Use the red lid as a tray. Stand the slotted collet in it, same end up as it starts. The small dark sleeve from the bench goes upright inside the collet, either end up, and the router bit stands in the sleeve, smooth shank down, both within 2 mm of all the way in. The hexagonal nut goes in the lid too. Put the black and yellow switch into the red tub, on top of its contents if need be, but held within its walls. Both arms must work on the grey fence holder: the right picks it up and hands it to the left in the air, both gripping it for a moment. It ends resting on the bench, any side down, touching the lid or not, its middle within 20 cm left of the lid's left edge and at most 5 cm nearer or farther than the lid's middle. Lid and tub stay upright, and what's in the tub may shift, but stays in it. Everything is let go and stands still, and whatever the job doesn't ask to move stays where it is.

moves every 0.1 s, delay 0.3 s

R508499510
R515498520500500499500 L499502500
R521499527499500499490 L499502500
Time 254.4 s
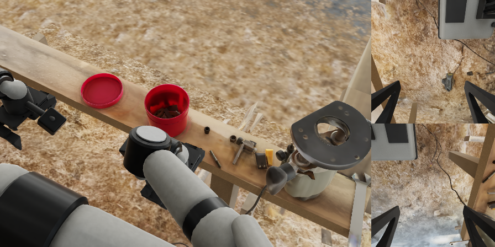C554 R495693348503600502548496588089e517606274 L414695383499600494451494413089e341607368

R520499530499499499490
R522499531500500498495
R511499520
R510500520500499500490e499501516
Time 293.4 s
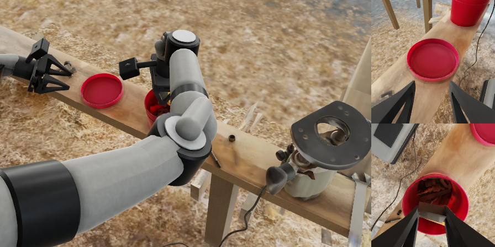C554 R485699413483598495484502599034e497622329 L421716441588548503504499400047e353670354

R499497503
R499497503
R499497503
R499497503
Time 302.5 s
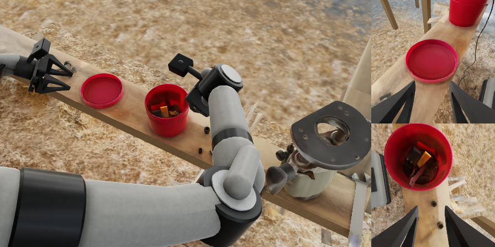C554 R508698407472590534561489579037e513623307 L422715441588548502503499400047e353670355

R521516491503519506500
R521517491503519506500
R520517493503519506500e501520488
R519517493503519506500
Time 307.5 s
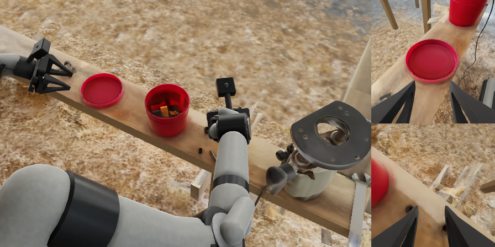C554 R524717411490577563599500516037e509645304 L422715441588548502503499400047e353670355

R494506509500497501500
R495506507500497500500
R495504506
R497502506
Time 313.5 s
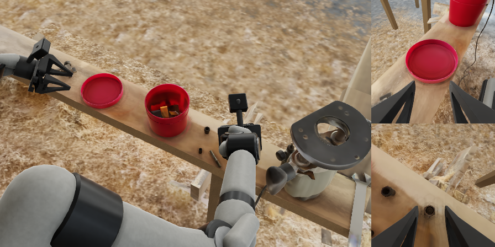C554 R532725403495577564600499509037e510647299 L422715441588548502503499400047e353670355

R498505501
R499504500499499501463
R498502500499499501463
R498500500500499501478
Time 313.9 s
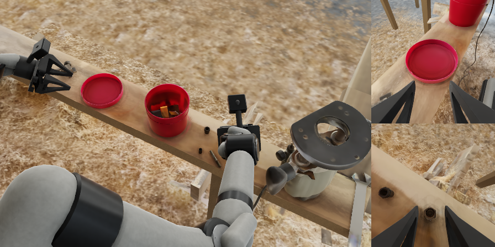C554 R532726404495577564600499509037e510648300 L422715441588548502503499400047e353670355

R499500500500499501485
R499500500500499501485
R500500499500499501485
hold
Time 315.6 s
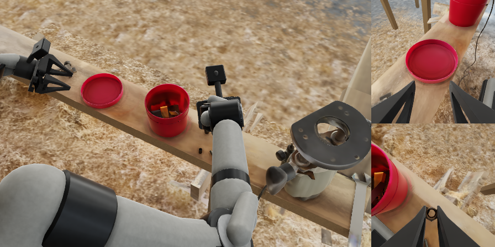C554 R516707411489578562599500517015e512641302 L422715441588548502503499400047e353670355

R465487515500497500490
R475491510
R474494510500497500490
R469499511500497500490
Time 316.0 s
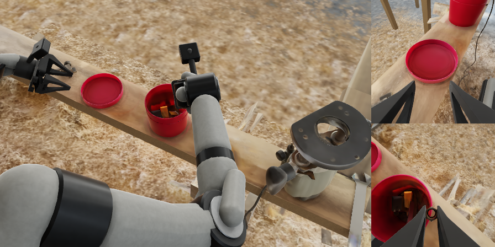C554 R501698419486577562597500522015e509640308 L422715441588548502503499400047e353670355

R460499515500496500490
R475499509
R478504508500498499490
R474508510
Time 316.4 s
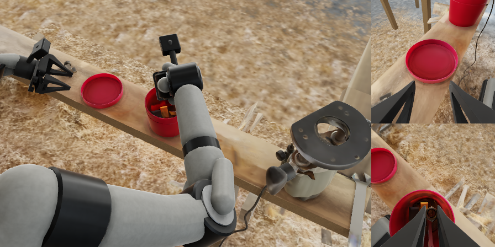C554 R489696424482577562596501527015e506641312 L422715441588548502503499400047e353670355

R466511511500497500490
R472506508500497501490
R476508507500498500490
R473512509500497499490
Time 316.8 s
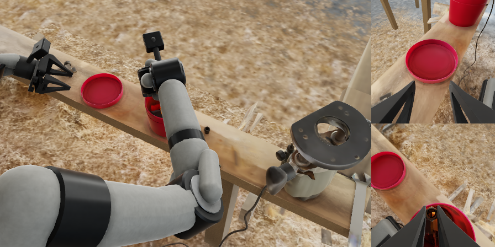C554 R480698427481577561596500529015e502643317 L422715441588548502503499400047e353670355

R465516510500497500490
R472508508
R475507509501498501490
R473511510500497499490
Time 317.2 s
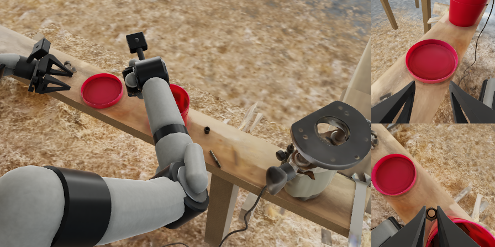C554 R470703431479578560594500533015e496645322 L422715441588548502503499400047e353670355

R465514511500496500490
R470506508501497501490
R473506508500497501490
R472512510500497500490
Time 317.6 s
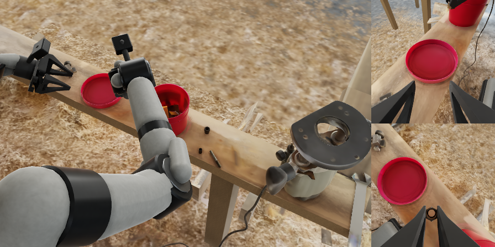C554 R461707434478578559593499536015e490647327 L422715441588548502503499400047e353670355

R464515511500496500490e472506514
R470506507501497502490
R472508507500498502490
R477513509500498501490
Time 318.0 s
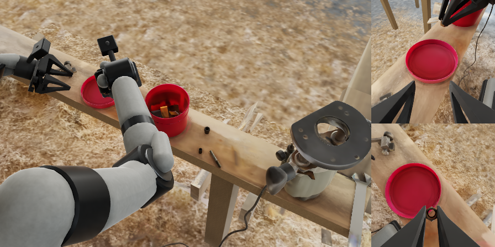C554 R451712438477578558592498539015e483648332 L422715441588548502503499400047e353670355

R475514508
R473507508501497502490
R483502506
R490505503
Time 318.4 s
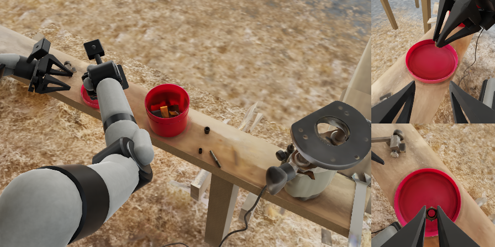C554 R442718440475578557591499542015e474649336 L422715441588548502503499400047e353670355

R493509503
R492510501
R491507501
R492503503
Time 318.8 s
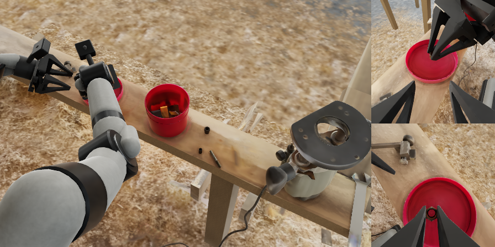C554 R437721443473577557590499544015e468648339 L422715441588548502503499400047e353670355

R493503502
R493503502
R493504502
R494504501
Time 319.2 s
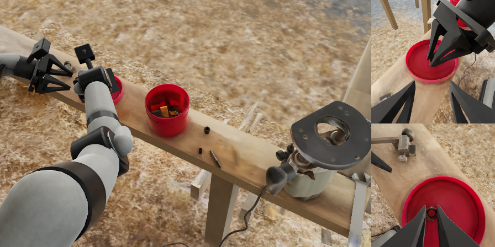C554 R435724443473578557590499544015e465647340 L422715441588548502503499400047e353670355

R493502501
R495499501
R496498501
R497499500
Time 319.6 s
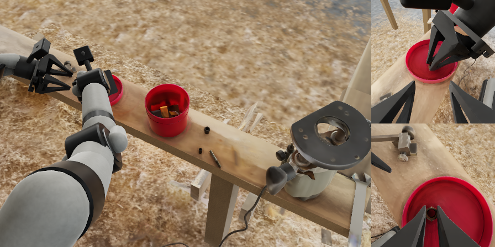C554 R434726443473578557590499544015e463647341 L422715441588548502503499400047e353670355

R498499500
hold
hold
hold
hold
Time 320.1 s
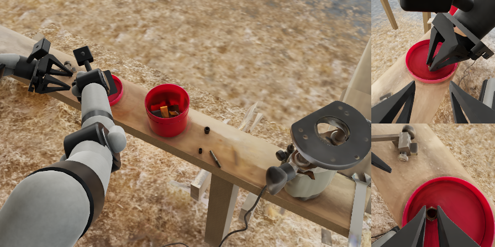C554 R434726443473578557590500544015e462646342 L422715441588548502503499400047e353670355

hold
hold
hold
hold
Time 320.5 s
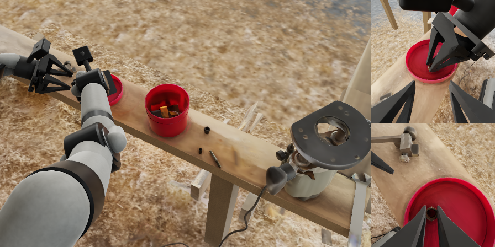C554 R434726443472577557590500544015e462646342 L422715441588548502503499400047e353670355

R499500500500500500516
R499500500500499500516
R500500500500500500514
hold
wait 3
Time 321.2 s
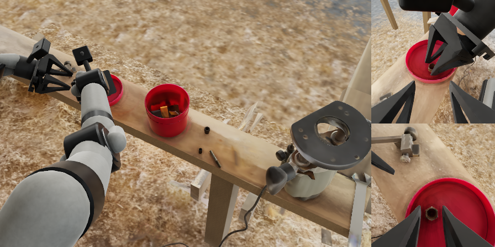C554 R433726443472577557590500544029e462647341 L422715441588548502503499400047e353670355

R501498500
R501496500
R501492499
R506492497
R509488498
R509485498
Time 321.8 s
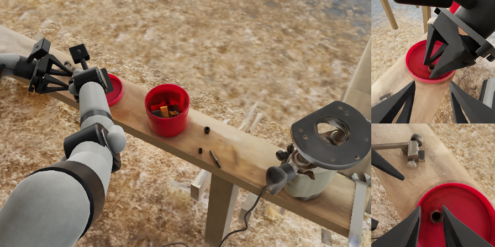C554 R431724443470577557589502545030e463647341 L422715441588548502503499400047e353670355

R515480495
R522478491500500499500
R539476485501500498500
R550476480501500498500
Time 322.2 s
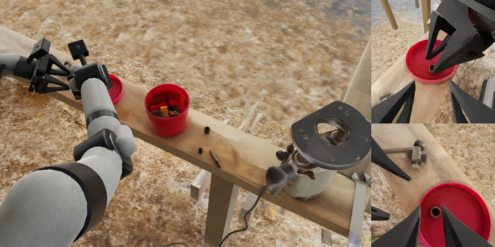C554 R432719442470577557589502545030e469648338 L422715441588548502503499400047e353670355

R552482480
R546487483500500498500
R538487485
R524491491
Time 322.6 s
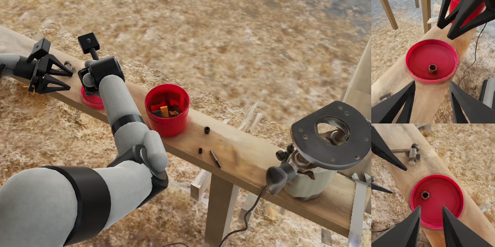C554 R443708436468575558589502547030e483648331 L422715441588548502503499400047e353670355

R524492491
R528490488500499501500
R536487486e524494478
R531493491e516497484
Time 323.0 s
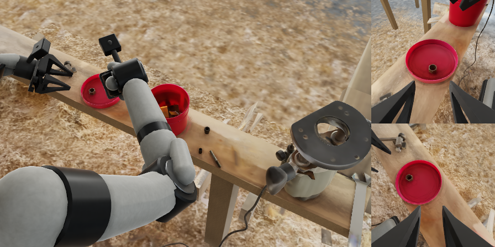C554 R456704431470576558588500547030e494646324 L422715441588548502503499400047e353670355

R526494491501500499500
R527495486
R536492484501499500500
R528496490
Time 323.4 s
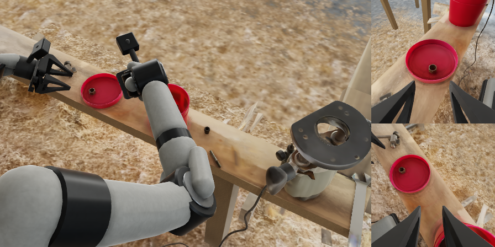C554 R467699427469575558588500547030e501644318 L422715441588548502503499400047e353670355

R527494492
R527491490
R536490487502500501500
R530495492
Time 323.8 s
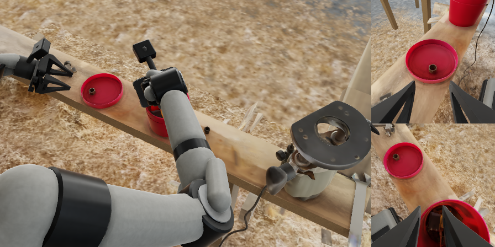C554 R477699421468575557588500548030e506641311 L422715441588548502503499400047e353670355

R526499491
R527499489501498501500
R537501486
R531501490
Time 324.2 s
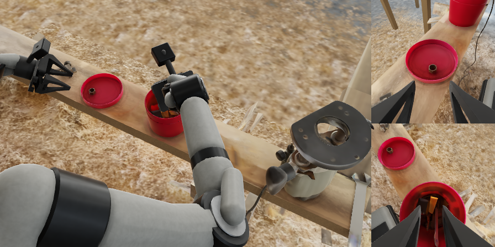C554 R487697417467574559588500548030e511638306 L422715441588548502503499400047e353670355

R527508491
R529513490501499500500
R534516488
R528513489
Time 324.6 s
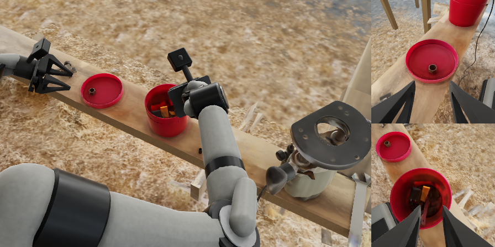C554 R496697413465573559586501550030e513636301 L422715441588548502503499400047e353670355

R521516493501500499500
R520521495
R522526493
R514521494
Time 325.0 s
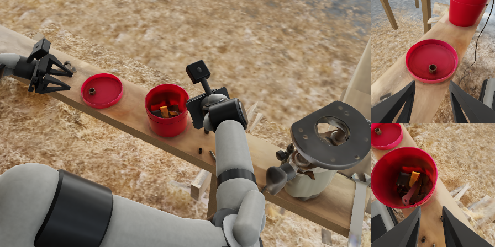C554 R506703410465573559586501551030e514637298 L422715441588548502503499400047e353670355

R506514500
R503512503501499501500
R503513502
R502512501
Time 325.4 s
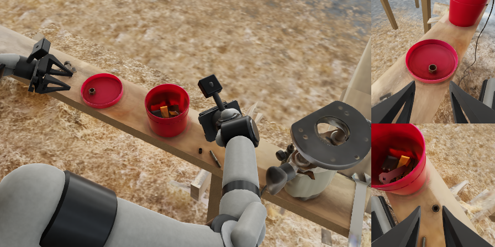C554 R513711407465573559586500551030e513640298 L422715441588548502503499400047e353670355

R501508502
R501506502
R501505501
R502506501
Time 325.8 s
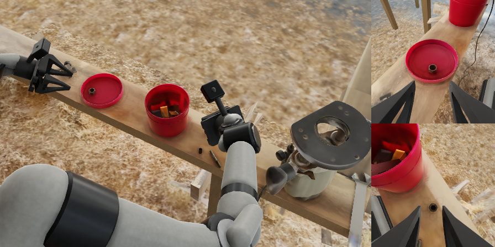C554 R515716407464572559586501551030e512643300 L422715441588548502503499400047e353670355

R502505501501499500500
R501505501
R501504501
R501502501
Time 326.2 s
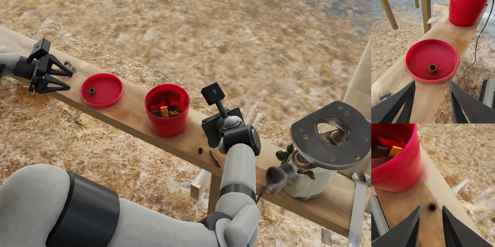C554 R515718407464572559586501551030e511644300 L422715441588548502503499400047e353670355

hold
hold
hold
hold
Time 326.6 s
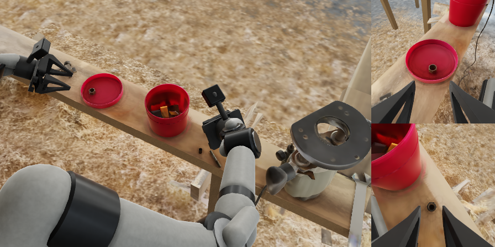C554 R515720407464572560586501552030e510645301 L422715441588548502503499400047e353670355

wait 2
R498506501
R497510502
R495512502
R497507501
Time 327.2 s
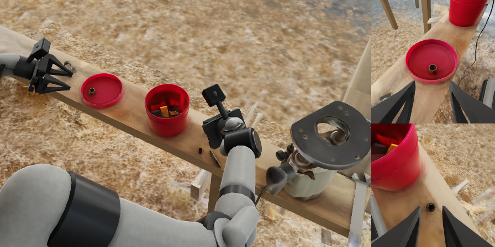C554 R516720408464571560585500552030e510645301 L422715441588548502503499400047e353670355

R498504502
R500504502
R499505502
R498506501
